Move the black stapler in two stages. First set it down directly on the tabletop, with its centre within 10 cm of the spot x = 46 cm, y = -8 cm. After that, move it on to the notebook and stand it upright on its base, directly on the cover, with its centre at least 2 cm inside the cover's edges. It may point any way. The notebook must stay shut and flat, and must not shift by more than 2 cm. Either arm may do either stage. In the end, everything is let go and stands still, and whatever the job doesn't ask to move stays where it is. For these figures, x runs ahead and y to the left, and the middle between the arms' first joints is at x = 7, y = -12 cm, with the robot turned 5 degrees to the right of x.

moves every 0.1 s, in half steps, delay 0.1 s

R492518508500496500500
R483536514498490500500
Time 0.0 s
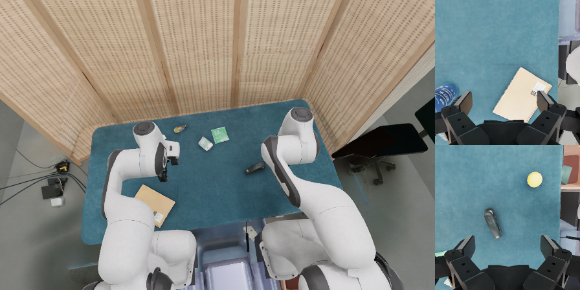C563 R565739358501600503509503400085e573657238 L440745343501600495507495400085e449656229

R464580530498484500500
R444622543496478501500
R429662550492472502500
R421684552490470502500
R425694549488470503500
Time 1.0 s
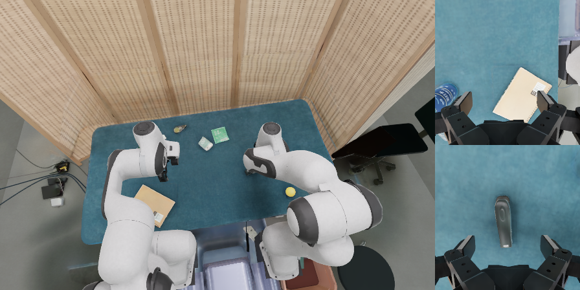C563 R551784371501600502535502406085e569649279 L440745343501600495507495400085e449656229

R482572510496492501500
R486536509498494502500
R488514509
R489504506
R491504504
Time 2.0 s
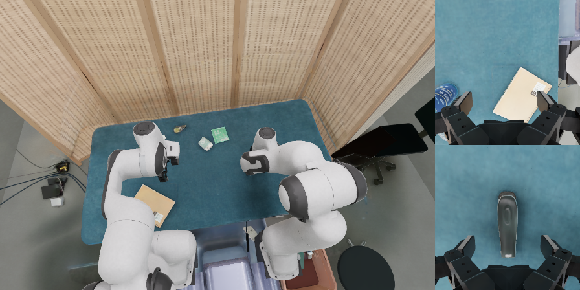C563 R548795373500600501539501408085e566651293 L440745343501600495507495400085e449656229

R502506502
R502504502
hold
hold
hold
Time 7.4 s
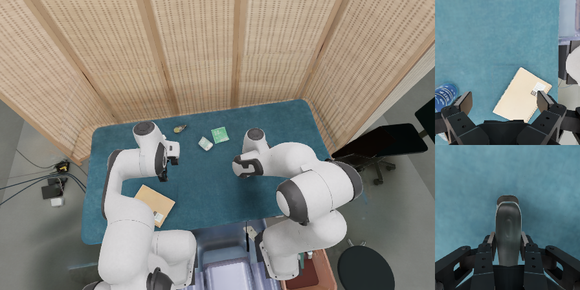C563 R533793370501600501541501409030e563651292 L440745343501600495507495400085e449656229

R308508484
R310516490
R319534496
R328548499494500501490
R364572503492500502490
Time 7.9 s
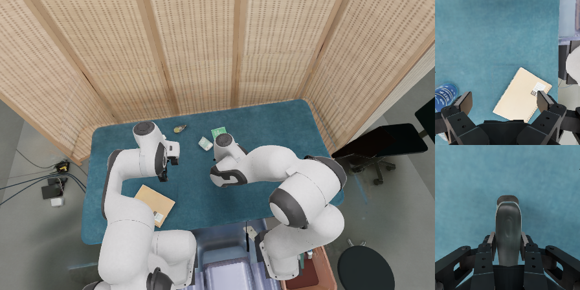C563 R501791364501600503541503409030e556652294 L440745343501600495507495400085e449656229

R395588508492500502490
R433590512494500501490
R457586518
R471572519
R478560519
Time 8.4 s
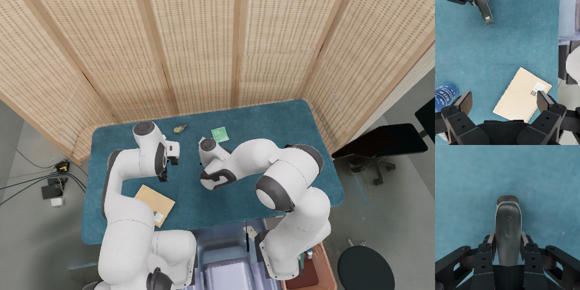C563 R488801362501600500541500409030e549657305 L440745343501600495507495400085e449656229

R477542517
R477530515
R477524515
R477520515
R477520515
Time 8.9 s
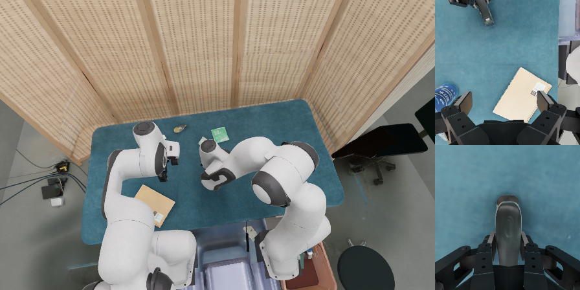C563 R488805362501600500541499409030e547660309 L440745343501600495507495400085e449656229

R479522515
R480522512
R485520507
R493512504
R497506503
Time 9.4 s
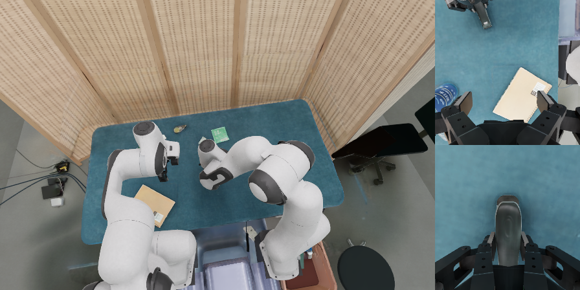C563 R485807364500600501541500409030e545661310 L440745343501600495507495400085e449656229

R502506498
R502506498
R502506498
R502504498498500500540
R500500498498500500540
R500480498498500500540
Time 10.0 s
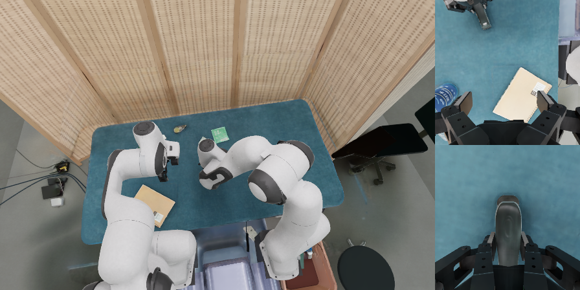C563 R485807364500600501541501409033e545661311 L440745343501600495507495400085e449656229

R500456498498500500540
R514406499498500500535 L514510507502496498500
R530360498498500500522 L530522514501492496500
R578344493498500500509 L562548530503484493500
R625342489 L593574541504478491500
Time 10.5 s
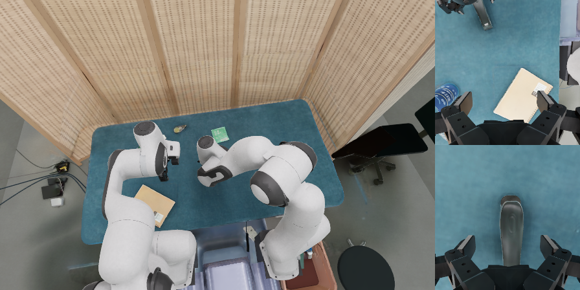C563 R485800366500600500540500409085e547659307 L441745344502600497508496400085e449656230

R672376481 L617600550504474489500
R700414469 L628616554501474487500
R713444464 L626624554501472485500
R712460460 L623630555501470485500
R698464461 L614636553501470485500
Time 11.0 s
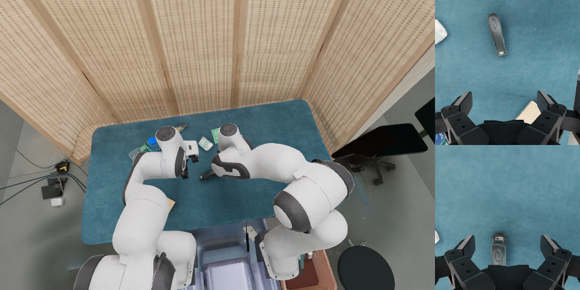C563 R513782369501600501540500409085e561650288 L461761353508600503522501402085e449652242

R684464462 L607642550499470486500
R649466461 L590642540499474488500
R619470462 L575642533497476488500
R572476464 L550620524498480490500
R537482465 L532600518496486493500
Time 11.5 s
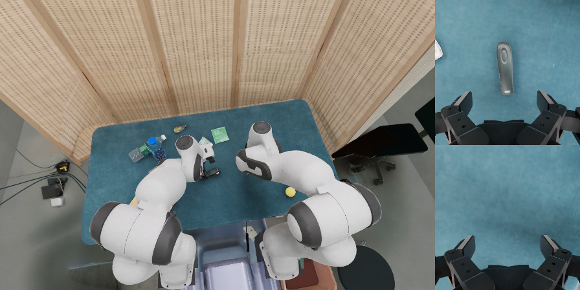C563 R542779369501600500539500408085e569648276 L478784361514599507536502407085e451649268

R515486466 L519562514497490497500
R509490467 L513532512499494496500
R507490468 L512510510499494496500
R506488472 L510502508
R504486483 L509500504
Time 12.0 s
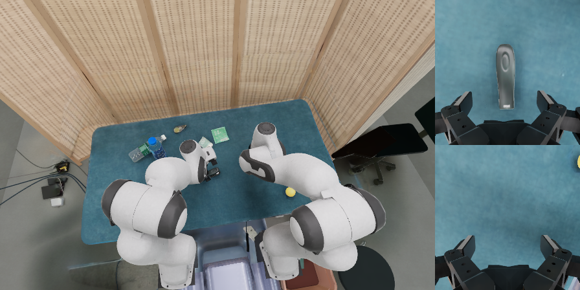C563 R545778366501600499541499409085e570648273 L480794362515599507540500408085e452650281

R502486491 L509502502
R500490498 L508502500
R498496502 L506504501
R497502505 L502504502
R497506505
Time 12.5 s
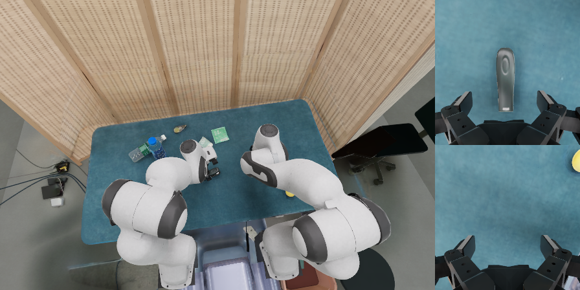C563 R546776364500600500541500409085e571649268 L481794362516598507541500409085e453650281

R497506505 L498504502
R499506504 L498504502
R499506504
R499506504
R499506504
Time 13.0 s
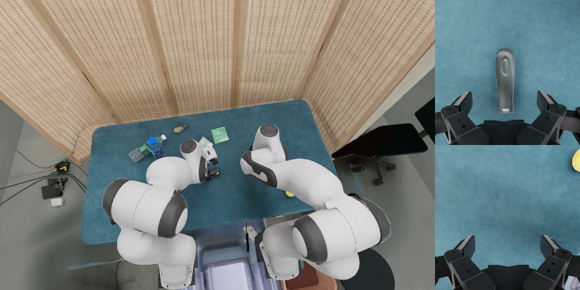C563 R546776364500600500541500409085e571649268 L481794363516598507541499409085e453651282

R499506504
R497504507
R497500507
R498498509
R498496509
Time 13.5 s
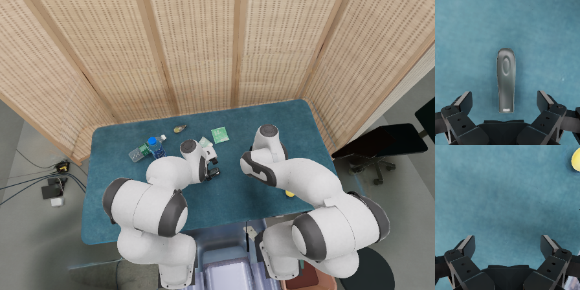C563 R546777364500600499541499409085e571649269 L481794363516598507542499409085e453651282

R497498507
hold
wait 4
L506512501
L513528503
L522550506
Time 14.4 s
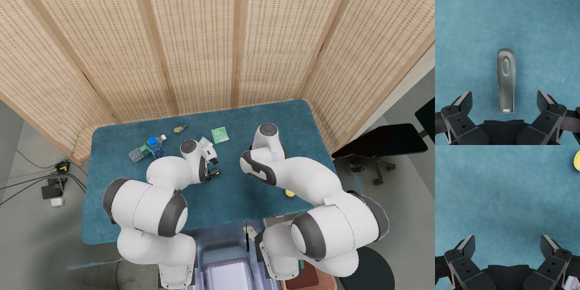C563 R546777365500600500541500409085e571648270 L481795363516598507541500409085e453651283

L526568507500498500500
L526572507
L524566507
L518546506
L514524507
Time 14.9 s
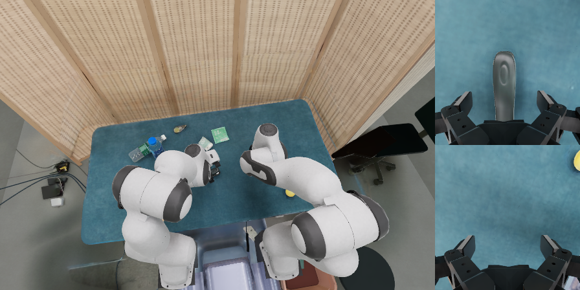C563 R546777365500600500541500409085e571648270 L484804363515599508542501409085e455654292

L510508506
L509500504
L507496503500498498460
L506498501500498500460
L506498501500500500460
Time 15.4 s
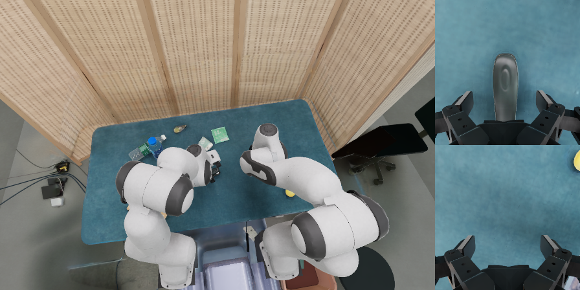C563 R546777365500600500541500409085e571648270 L485806364516599507542500409075e455656296

L506498499500500500460
L504500499500500500460
L502500498500498500460
L500500498498498500471
L498500498498498500471
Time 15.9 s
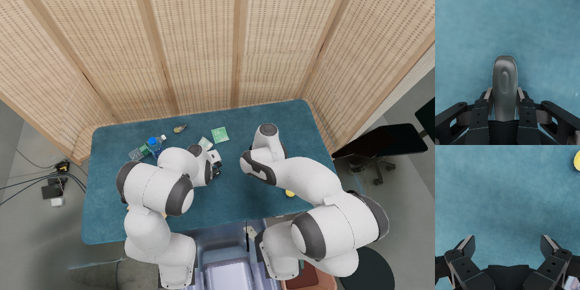C563 R546777365500600500541500409085e571648270 L486806364516598508542500409029e456656296

L498500498498498500471
hold
hold
hold
hold
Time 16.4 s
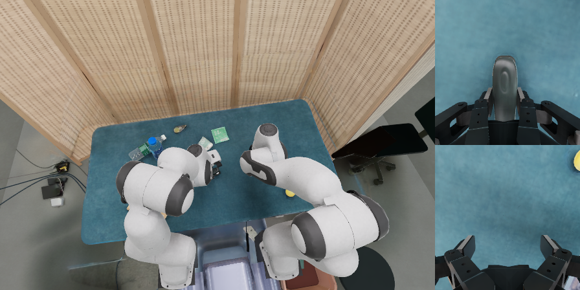C563 R546777365500600500541500409085e571648270 L486806364516598508543500410029e456656296

hold
hold
hold
hold
hold
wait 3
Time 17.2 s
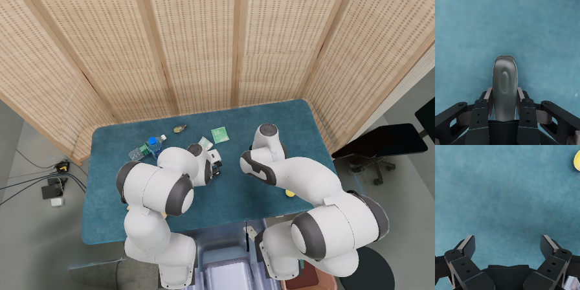C563 R546777365500600500541500409085e571648270 L486806364516599507542500409029e455656296

hold
L498480498
L497460497
L468428484502506500490
L442398476504510499490
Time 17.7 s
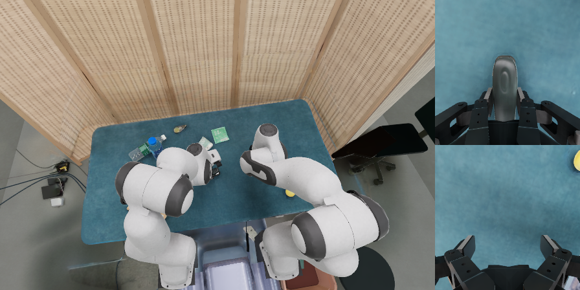C563 R546777365500600500541500409085e571648270 L485805364515599505542498409029e455655294

L397404457506520499490
L359422436508528500490
L337450419508534500490
L335472409508536498490
L343482407508540498490
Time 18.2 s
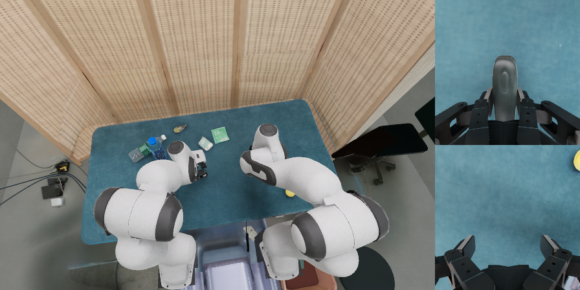C563 R546777365500600500541500409085e571648270 L465794356516599502530497405029e449649276

L347486410508544498490
L352484411508544498490
L354484411508544498490
L357482408508542498490
L359484408510540498490
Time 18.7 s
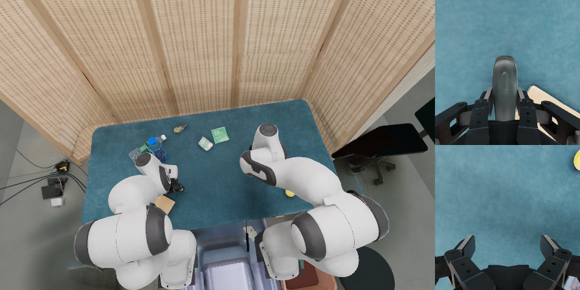C563 R546777365500600500541500409085e571648270 L435794338517599497505496400029e444648263

L372494411510536498490
L384504419510532498490
L417524438510524500490
L442538459508518500490
L469548482506512501490
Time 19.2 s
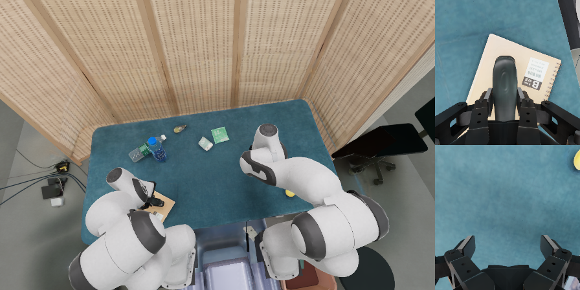C563 R546777365500600500541500409085e571648270 L412796321518598495488498401029e442649256

L481554498505510503490
L489552505503508503490
L492546512505506503490
L495532515504504501490
L494518518506502501490
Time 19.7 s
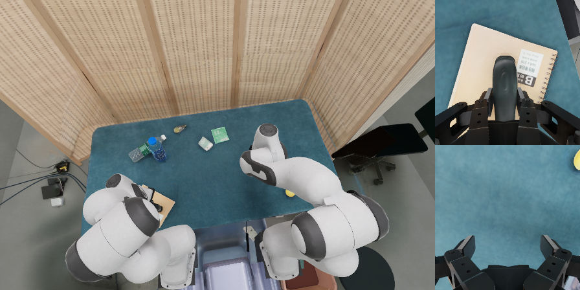C563 R546777365500600500541500409085e571648270 L410803318518598494483497401029e438649263

L492508520509502502490
L490504521509500502490
L490504521509500502490
L490504521509500502490
L490504521509500502490
L490504521509500502490
L496502511509500502540
L500500500509500502540
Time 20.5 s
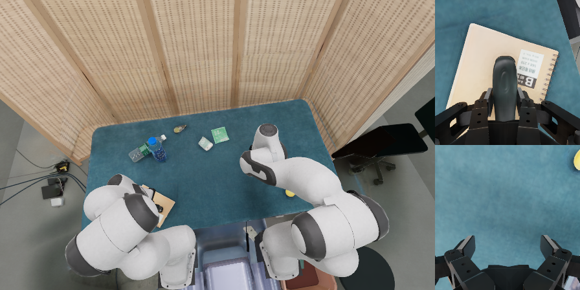C563 R546777365500600500541500409085e571648270 L410804317518598494483497402029e437649266

L498486502509500502540
L495470503509500502540
L488434511509500502534
L485402516509500502522
L480376523511500502510
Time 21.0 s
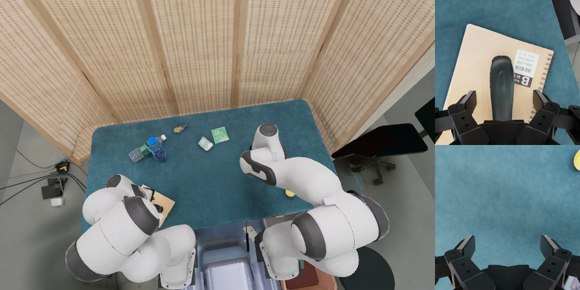C563 R546777365500600500541500409085e571648270 L409802316518598492483496402079e439649262

L479364527511500504500
L483380524511500504500
L488400521509500504500
L493438516509500504500
L496466511507500505500
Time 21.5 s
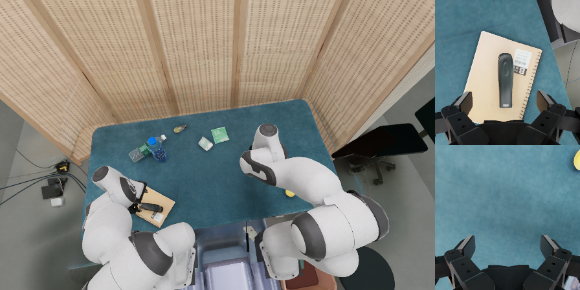C563 R546777365500600500541500409085e571648270 L406782319519598495483498401084e449651242

L498486509505500503500
L500494508
L500494508
L500494508
L500494508
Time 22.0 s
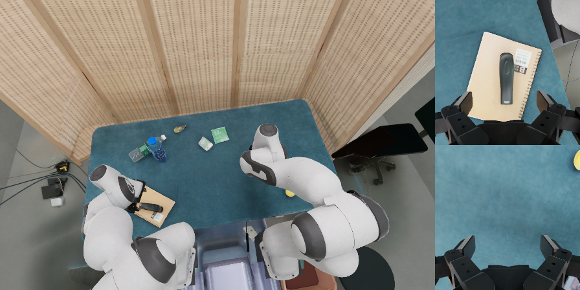C563 R546777365500600500541500409085e571648270 L405780319518598496483499401084e450652239

L500496508
L500496508
L500496508
L501496506
L501498506
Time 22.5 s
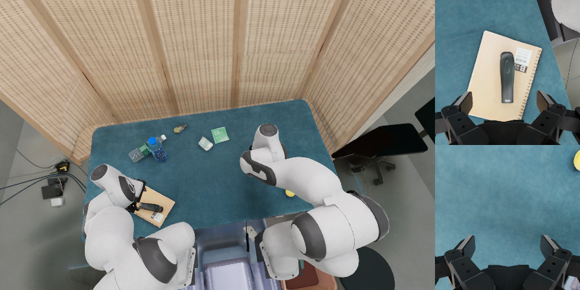C563 R546777365500600500541500409085e571648270 L405779319517598496483499402084e451652239

L503500503
L504502501
L504502501
L504502501
L504502501
L504502501
L504504499
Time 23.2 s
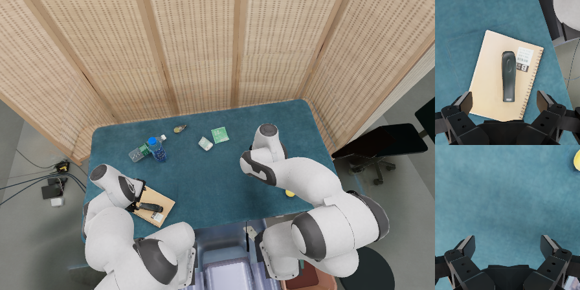C563 R546777365500600500541500409085e571648270 L405779320517598497483500401084e451652239

L502504500
hold
hold
hold
hold
